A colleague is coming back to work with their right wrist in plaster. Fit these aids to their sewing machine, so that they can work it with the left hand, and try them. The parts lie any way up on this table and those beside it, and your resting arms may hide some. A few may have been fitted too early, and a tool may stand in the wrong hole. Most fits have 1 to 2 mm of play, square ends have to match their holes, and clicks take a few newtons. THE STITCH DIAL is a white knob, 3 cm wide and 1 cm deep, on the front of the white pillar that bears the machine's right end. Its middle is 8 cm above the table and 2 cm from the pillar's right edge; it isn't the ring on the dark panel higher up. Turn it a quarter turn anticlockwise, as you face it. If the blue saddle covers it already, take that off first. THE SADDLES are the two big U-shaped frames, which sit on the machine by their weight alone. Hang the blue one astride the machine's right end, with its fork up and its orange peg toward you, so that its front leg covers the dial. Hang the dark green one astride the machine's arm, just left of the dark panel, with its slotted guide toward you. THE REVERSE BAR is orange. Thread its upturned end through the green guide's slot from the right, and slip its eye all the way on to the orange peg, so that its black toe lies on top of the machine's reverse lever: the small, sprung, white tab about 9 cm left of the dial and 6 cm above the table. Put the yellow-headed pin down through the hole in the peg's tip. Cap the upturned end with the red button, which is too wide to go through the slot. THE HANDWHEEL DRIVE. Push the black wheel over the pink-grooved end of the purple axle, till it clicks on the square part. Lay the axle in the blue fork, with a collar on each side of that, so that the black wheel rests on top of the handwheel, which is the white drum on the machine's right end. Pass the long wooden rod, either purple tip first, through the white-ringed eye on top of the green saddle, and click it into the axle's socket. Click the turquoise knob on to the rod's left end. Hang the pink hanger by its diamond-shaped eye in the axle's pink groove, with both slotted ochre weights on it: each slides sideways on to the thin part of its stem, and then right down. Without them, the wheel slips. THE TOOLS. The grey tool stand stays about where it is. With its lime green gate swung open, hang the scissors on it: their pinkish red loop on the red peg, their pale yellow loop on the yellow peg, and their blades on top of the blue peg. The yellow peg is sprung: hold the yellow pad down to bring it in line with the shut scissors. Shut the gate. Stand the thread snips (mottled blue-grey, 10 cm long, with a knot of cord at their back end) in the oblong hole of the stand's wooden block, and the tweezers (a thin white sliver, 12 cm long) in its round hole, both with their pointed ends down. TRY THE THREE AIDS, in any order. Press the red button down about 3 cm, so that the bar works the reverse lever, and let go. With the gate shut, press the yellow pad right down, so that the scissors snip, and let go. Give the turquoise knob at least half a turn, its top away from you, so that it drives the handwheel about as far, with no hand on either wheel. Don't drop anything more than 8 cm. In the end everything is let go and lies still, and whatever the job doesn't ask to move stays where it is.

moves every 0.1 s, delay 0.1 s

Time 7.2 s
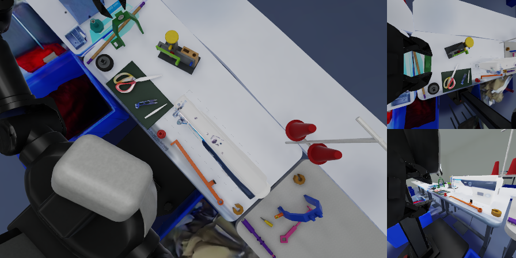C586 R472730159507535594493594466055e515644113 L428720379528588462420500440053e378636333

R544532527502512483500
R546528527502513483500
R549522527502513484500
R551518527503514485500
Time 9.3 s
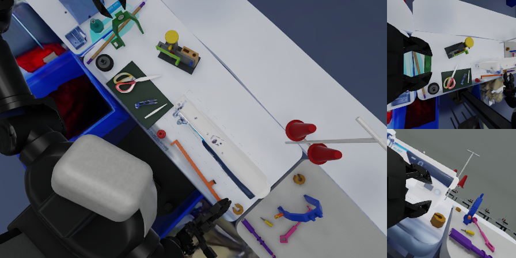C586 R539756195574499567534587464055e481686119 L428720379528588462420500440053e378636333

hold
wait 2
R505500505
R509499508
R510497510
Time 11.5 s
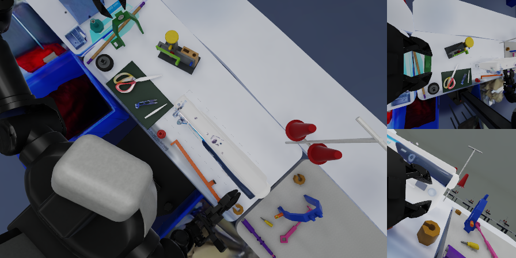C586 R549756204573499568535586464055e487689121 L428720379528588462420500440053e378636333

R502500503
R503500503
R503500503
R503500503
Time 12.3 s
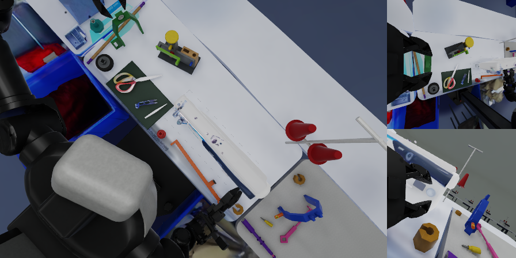C586 R551756206573499568535587464051e488689122 L428720379528588462420500440053e378636333

R500500500500500500460
R500500501500500500467
R500500501500500500467
R500500501500500500467
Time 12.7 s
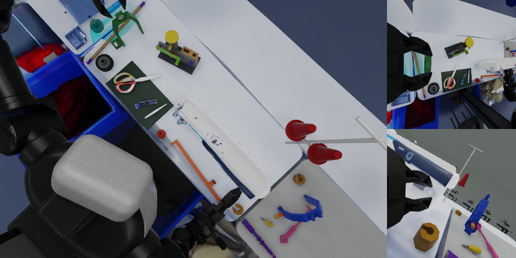C586 R550756206573499568535587464033e488690122 L428720379528588462420500440053e378636333

R500500501
R501500501
R501500501
R500500501
R500500501496500496490
R500500501492500492490
R500500501489500489490
R500500501487500488490
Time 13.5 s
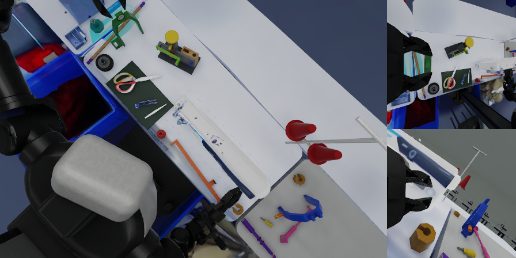C586 R550756206573499568541580457033e488691123 L428720379528588462420500440053e378636333

R500500501486500487490
R500500501486500487490
R500500501487500487490
R500500501487500487490
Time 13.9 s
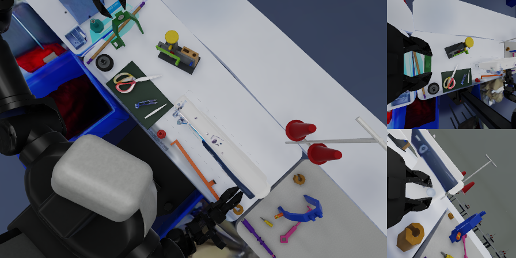C586 R550756206573499568555560442033e488693126 L428720379528588462420500440053e378636333

R500500501486500487490e490505504
R500500501486499487490e486504502
R500500500486499486490
R500500500486500486490
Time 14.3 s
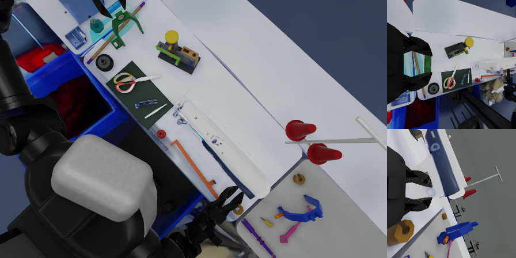C586 R550756206573499568564536432033e486695127 L428720379528588462420500440053e378636333

R500500501486500487490
R500500501486500487490
R500500500486499487490
R501500500486499487490
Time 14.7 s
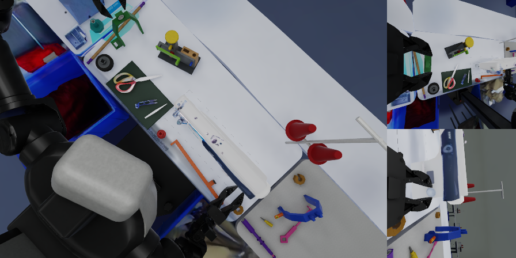C586 R550756206573499568568507427033e483696128 L428720379528588462420500440053e378636333

R500500501486500487490
R500499501486500487490
R500499501486500487490
R500500501486500487490e509491491
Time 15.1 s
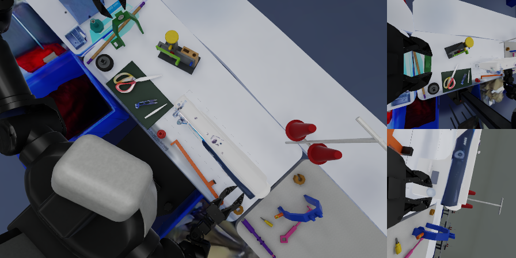C586 R550756206573499568567479428033e481694126 L428720379528588462420500440053e378636333

R500500501487500488490e516489490
R499500501487499489490
R500500501489499491490
R500500501492499493490e513492494
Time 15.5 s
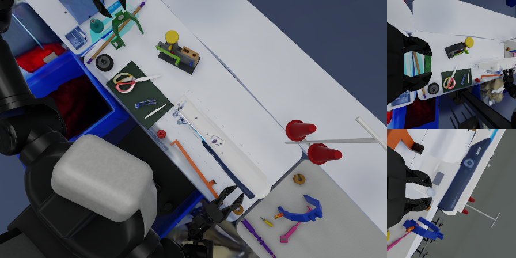C586 R550756206573499568560455434033e483691123 L428720379528588462420500440053e378636333

R500500501496499496490e514494496
hold
hold
hold
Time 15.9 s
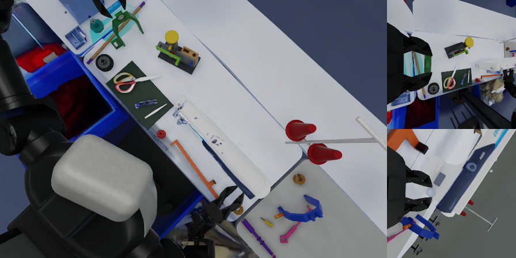C586 R550756206573499568558448437033e486689122 L428720379528588462420500440053e379636334

L500506501
L500512502500501500500
L500514501
L499514501
L499514502500501500500
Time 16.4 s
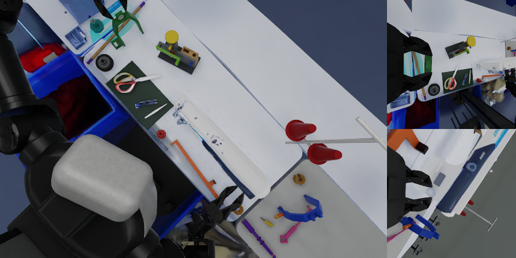C586 R550756206573499568558448437033e486689122 L428724380528588462419500441053e381639334

L499510501
L499510501
L499511502
L498513501
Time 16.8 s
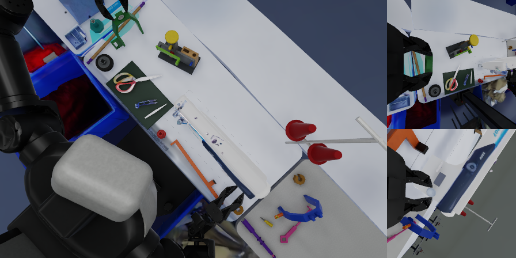C586 R550756206573499568558448437033e486689122 L428728381528588462419500442053e384642335

L497513501
L499508501500500500460
L499504500500501500460
L501501500500501500460
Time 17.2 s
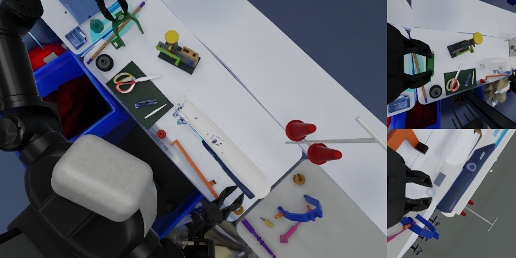C586 R550756206573499568558448437033e486689122 L427732381528588462419500442038e386646335

L500501499500500501469
L500501499500500500469
L500501499500500500469
L502496498
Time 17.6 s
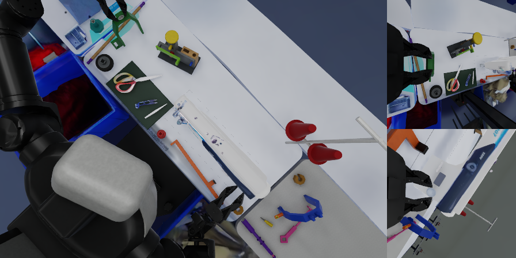C586 R550756206573499568558448437033e486689122 L427732381527588462419500442032e386646335

L504490496
L503490497
L506487498
L505486497
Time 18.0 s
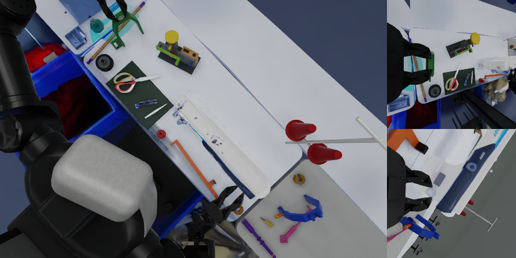C586 R550756206573499568558448437033e486689122 L428730380527588462419499442032e384642335

L507483496
L506487498
L506487497
L505486497
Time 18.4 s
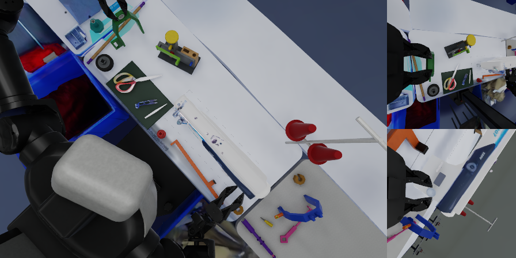C586 R550756206573499568558448437033e486689122 L429725378527588462419499442032e381638334

L505489498
L503495500
hold
hold
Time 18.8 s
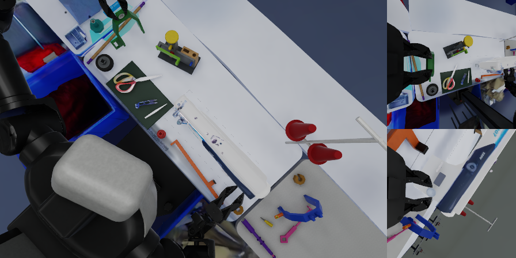C586 R550756206573499568558448437033e486689122 L430723378527588462419500442032e379636334

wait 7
R500500501500500500522
R500500501500500500522
R499500501500500500520
R499500500500500501509
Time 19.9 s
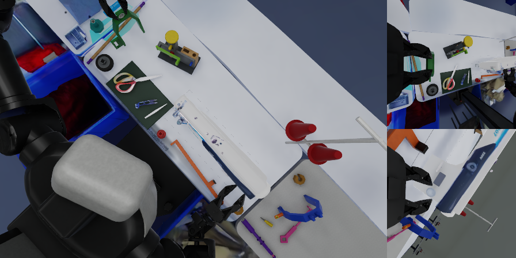C586 R551756206573499568558448437049e486689122 L430722378527588462419500442032e379636334

hold
hold
hold
hold
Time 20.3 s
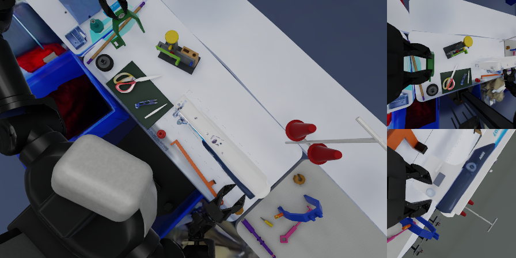C586 R550756206573499569559448437054e486689122 L430722378527588462419500442032e379636333

L502492492498501499490
L504484485496501499490
R495500495 L509473475494502498490
R489500491e511493496 L512466467492503498490
R485501486e512491495 L515462462492504497490
